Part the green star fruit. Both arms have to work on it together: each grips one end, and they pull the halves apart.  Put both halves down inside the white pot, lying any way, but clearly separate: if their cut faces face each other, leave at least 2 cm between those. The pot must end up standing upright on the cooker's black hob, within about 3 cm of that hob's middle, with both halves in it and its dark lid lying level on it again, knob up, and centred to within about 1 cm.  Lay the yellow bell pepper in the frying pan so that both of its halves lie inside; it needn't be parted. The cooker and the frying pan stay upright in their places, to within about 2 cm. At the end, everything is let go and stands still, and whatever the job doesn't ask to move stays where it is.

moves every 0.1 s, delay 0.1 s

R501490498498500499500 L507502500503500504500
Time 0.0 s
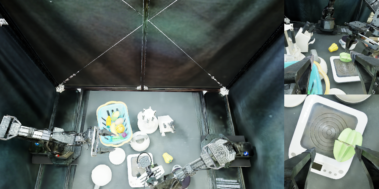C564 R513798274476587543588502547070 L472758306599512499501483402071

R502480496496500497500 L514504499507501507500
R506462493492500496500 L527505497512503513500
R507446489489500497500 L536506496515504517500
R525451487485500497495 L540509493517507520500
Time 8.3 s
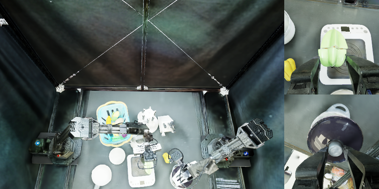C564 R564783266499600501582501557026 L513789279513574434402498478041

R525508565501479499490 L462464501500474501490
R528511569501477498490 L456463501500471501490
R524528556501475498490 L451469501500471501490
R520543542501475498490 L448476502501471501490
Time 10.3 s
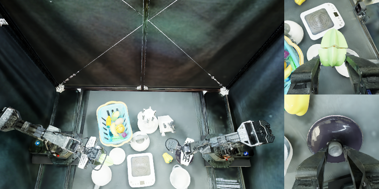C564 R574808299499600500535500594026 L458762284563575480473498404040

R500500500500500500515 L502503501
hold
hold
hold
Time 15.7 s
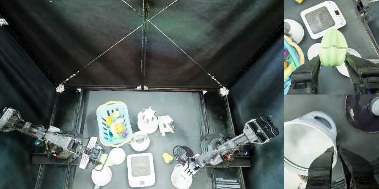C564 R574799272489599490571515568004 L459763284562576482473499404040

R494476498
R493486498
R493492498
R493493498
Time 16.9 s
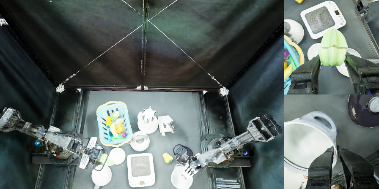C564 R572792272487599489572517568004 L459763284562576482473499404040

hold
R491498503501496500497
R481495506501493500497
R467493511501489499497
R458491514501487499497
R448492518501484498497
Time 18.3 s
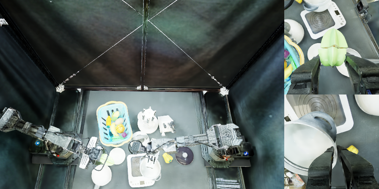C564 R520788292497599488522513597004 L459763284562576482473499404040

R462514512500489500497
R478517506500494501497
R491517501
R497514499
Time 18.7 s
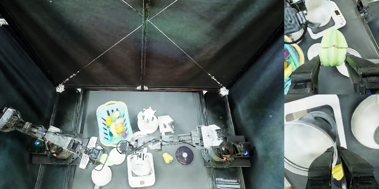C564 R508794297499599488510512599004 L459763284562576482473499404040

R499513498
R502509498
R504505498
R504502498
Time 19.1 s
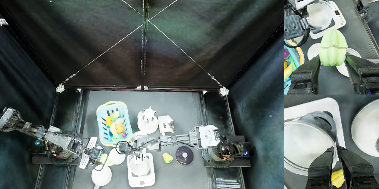C564 R506798297498599489510512599004 L459763284562576482473499404040

R504501498
R504501498
R504501498
R502499498
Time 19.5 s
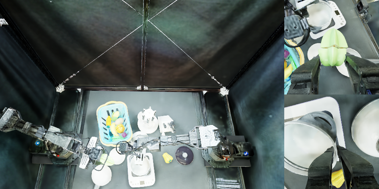C564 R506798297498599488509512599004 L459763284562576482473499404040

R503500498
R502499499500500499525
R501498499500500500525
R501499499500500500518
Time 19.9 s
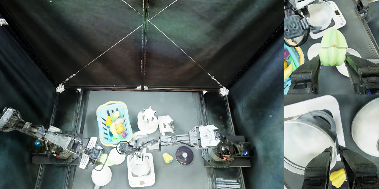C564 R507799297498599488509512599010 L459763284562576482473499404040

R499498499
R499497499
R499497499
R499497499
R499497499
R499497499
R499497499
R499498500
R498498499
R499498500
R498498500
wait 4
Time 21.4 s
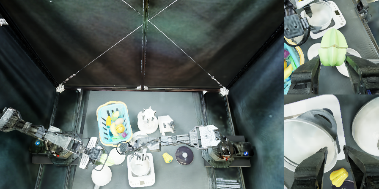C564 R507799297499599488509512599027 L459763284562576482473499404040

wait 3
R500492501499500504500
R500484502499501508500
R501472504499502515500
R503466505500502519500
R506458501500503523512
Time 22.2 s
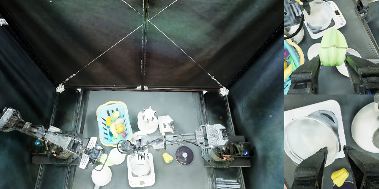C564 R506791296485598488509514599027 L459763284562576482473499404040

R509455497499503525512
R512454493499503527517 L511500500498498499490
R514455487499503527511 L522500500496495498490
R514458486499503526516 L540497501493491496490
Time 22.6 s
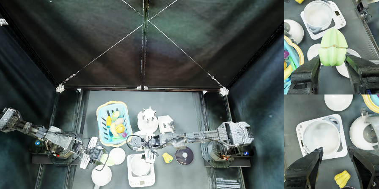C564 R507773295452587489507517598046 L460764284563576482474498403040

R513460486499503525511 L552495501491489495490
R511468489500503521513 L562495501489487494490
R509475491500502518508 L567494501488485493490
R506487494501501512507 L561493501489487493490
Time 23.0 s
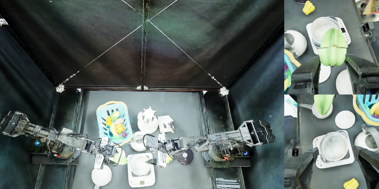C564 R511756290427567490505520598063 L478763285569571483487488401040

R504495496501501508500 L553493501491489494490
R502506498 L539493501494492495490
R501511500 L528493500496495496490
R500515501501500497500 L515493500498498497490
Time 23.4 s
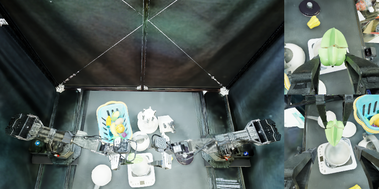C564 R512749289419558491504521598068 L495763285574566485500479402040

R499515501501500497500 L507494500499499497490
R499515501501500497500 L503494501
R499515501501500497500 L502494500
R499513500500500497500 L501495500
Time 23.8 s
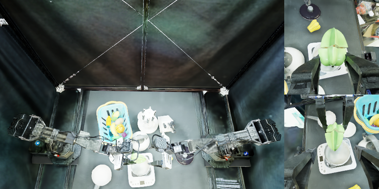C564 R512750289419558491504520598068 L498763285575564486500478402040

R498511501 L501495500
R499508500 L501495500
R499504501 L500495500
R499502501 L500496500
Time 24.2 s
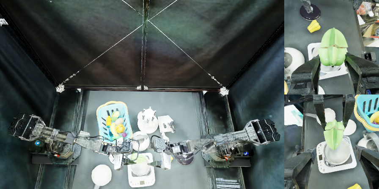C564 R512753288420560491504520598068 L498762285575564486500478402040

L500497500
L500498500
hold
hold
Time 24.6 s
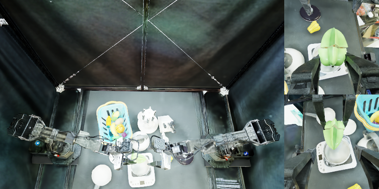C564 R512753288420560491504520598068 L498762285576564486500478403040

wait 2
R491504499501502501500
R482509497502504502500
R476513495502503502500
R474510491502500503500
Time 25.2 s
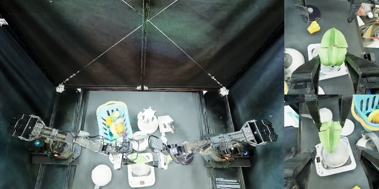C564 R510756290420560494508520598068 L498762285576563486500478403040

R475507493501500503500
R477506494
R485500494
R492495495
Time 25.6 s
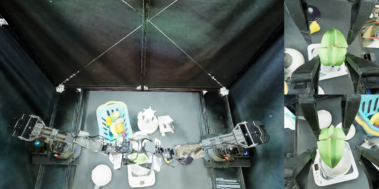C564 R502762289420560497509517598068 L498761285576563486500478403040

R495491495
R497492496
R497492496
R497492496
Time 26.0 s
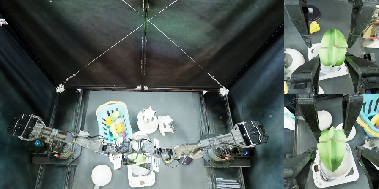C564 R501763288420560497509517598068 L498761285576563486500478403040

R498493496
R499495497
R500497498499499501460
R500498499499500501460
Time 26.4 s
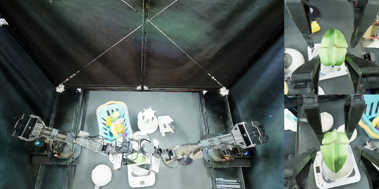C564 R500761287419559496508518598061 L498761285576563486500478403040

R500499500500500501474
R501499501501500500483
R501499501501500500484
R501499501500500500484
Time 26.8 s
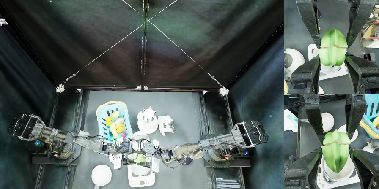C564 R500761287419558496508519598045 L498761285576563486500478403040

R504499501 L497500500
R508499500 L493501500
R512499500 L488502500
R516501500 L484505500
R519502498 L481506499
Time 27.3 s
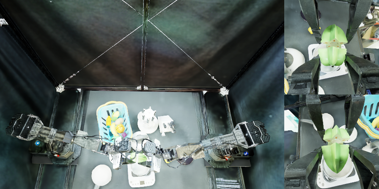C564 R502760287418557496508518598045 L497760286577562486501477403040

R521502498 L480507499
R515503499 L485508498
R509504499 L491507497
R505505500 L494507496
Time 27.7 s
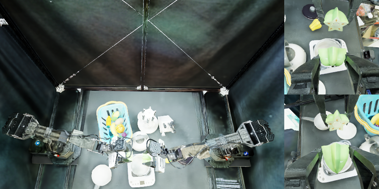C564 R506759287418557496508518598045 L492760287577562486501477403040

R504505500 L495506496
R504505500 L496506496
R504505500 L496506496
R503504499 L497505497
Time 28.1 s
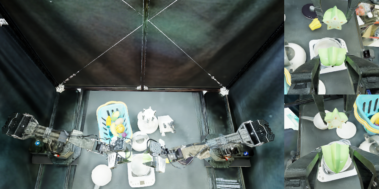C564 R507759287418557496508518598045 L492761286577562486501477403040

R502502499 L498504499
L499503500
L500502500
hold
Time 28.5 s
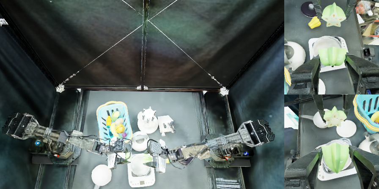C564 R507760287419558496508518598045 L491762286576563486501478403040

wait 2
R496510499502497498490 L493502500503502502490
R493519497504494496490 L485504501505505504490
R488536495507490493490 L473506502510509505490
R483546494509488491490 L465508503512512507490
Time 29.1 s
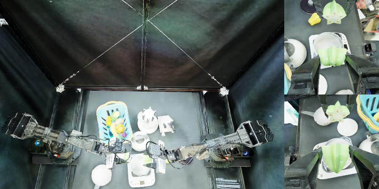C564 R507764285421561493503514599045 L488763286573566486497482402040

R479551494510486490490 L465508502512512507490
R476552494510486490490 L467508502511511507490
R479547496506490493490 L475507502508508505490
R482540497503494495490 L481505502506506504490
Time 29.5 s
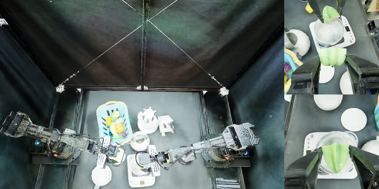C564 R502779283430571488486502599045 L477766287567573486486494401040

R485534500 L490504501503503502490
R487533502 L495502500
R487527502
R487523503
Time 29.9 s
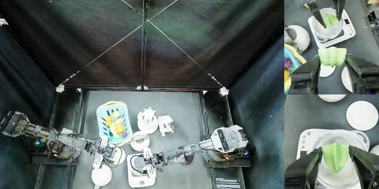C564 R499793282434574486480501598045 L473767287563576486481498402040

R487517503
R486513503
R489507503
R491502504
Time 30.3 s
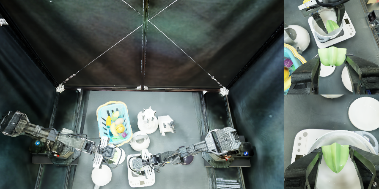C564 R496801281435575486480501598045 L472767287563576486481498402040

R493499504
R494499503
R494499503
R495499503
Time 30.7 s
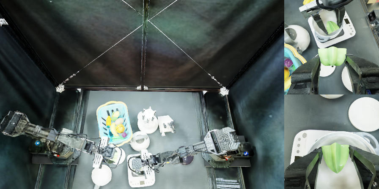C564 R495801281435574486480501598045 L472767287564576486481498402040

R496500503
R497499502
R498499502500501501514
R499500500500500501509
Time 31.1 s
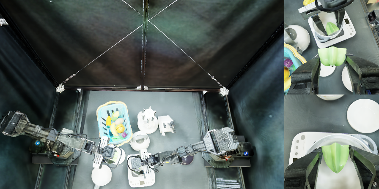C564 R494801282434574487481500598046 L472767287564576486481498402040

R501501500500500500506
hold
hold
hold
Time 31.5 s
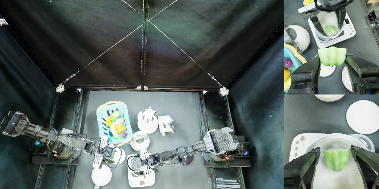C564 R494801282433573487481500598054 L472767287564576486481498402040

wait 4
R505490501
R508478501
R514463503
R518454504
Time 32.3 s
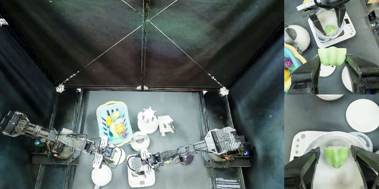C564 R496798282435575487480500598054 L472767287564576486481499402040

R535461508500502495500
R549469512501504489500
R563480515502505484500
R570485517502504482500
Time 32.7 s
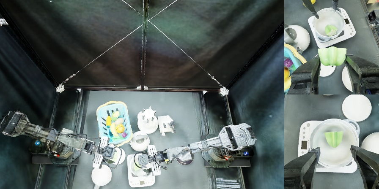C564 R508786285441580489483501599054 L472767287564576486481499402040

R575495518502504480500 L510505498
R576504518502505479500 L520510496
R574515519502506479500 L536518493
R572523518502506479500 L548519491
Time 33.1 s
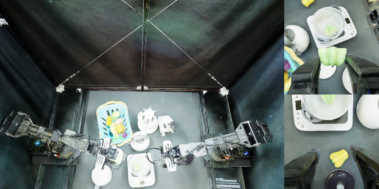C564 R535784291461592494488501599054 L476771286562577486480499402040

R571529517502505479495 L557523490
R570531517502505480495 L562525491
R562528514501505482500 L557522492
R555524513501505484500 L551518494499498498490
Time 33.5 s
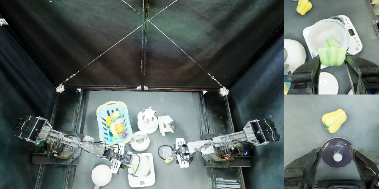C564 R559792297484599498494501600050 L494782282561578486479499402040

R541519510501504487500 L539510496499498497490
R530514507501503490500 L529504498499498497490
R518509504500502494500 L518497500499498497490
R510505502500501497500 L511494502
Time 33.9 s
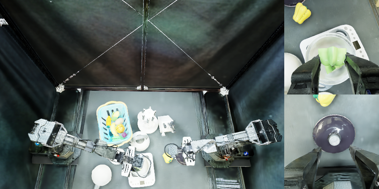C564 R571797300496600500497500600050 L505789279562578486480499402040

R506503501 L507491502
R504503500 L506490502
R504503500 L506490502
R504503500 L506490502
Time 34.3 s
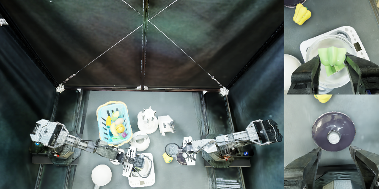C564 R573797300497600499498500600050 L506789279562577487480499402040

R503502500 L504492502
R502502500 L502494502
L501495501
L501495501
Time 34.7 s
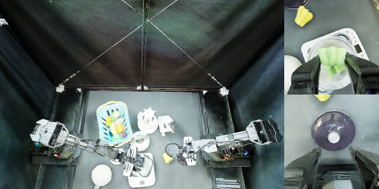C564 R573797300498600500498500600050 L507788280563577487481499402040

L501496500
hold
hold
hold
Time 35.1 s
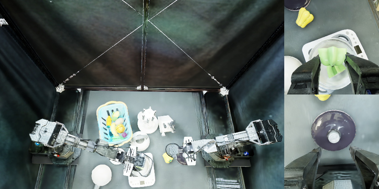C564 R573798300498600499498501600050 L507787280564576487481499402040

hold
R500508500 L502509499
R500515499 L503518499
R500521499 L503530498
R500523499 L502536499
R500522499500500500495 L501535499501501503490
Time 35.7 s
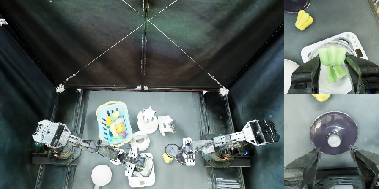C564 R574802300499600500498500600050 L510789279566574486481498402040

R500520499500500500495 L501531499501501503490
R500512499 L501526499501500503490
R500505499 L503522500
L502516500
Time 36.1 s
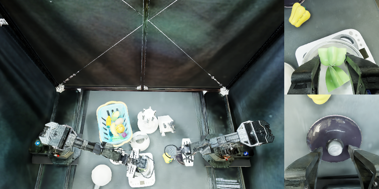C564 R573809300499600500499500600045 L511798279564575487481498402040

L500510500
L499507500
L499506500
L499506500
L498506500
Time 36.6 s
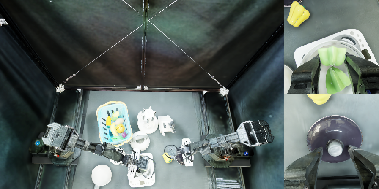C564 R573809300499600500499500600045 L512800278564576487481499402040

R500500499500499500467 L498504500500500501514
R500500499500499500467 L499503500500500501510
R500500500500500500480 L499503500500500501506
R500500500500500500487 L499502500
